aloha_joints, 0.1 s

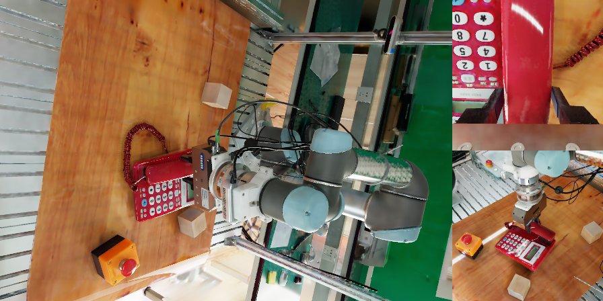R joints -4 -84 100 -97 -90 -18, 466 86 93, -16 1 -99, 26 -97 -5, 48. Camera 1078 -49 643, -81 9 -58, -58 -17 79
[-0.061, -1.471, 1.739, -1.687, -1.576, -0.316, 0.45]

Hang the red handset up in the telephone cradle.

[-0.061, -1.458, 1.761, -1.724, -1.576, -0.317, 0.04]
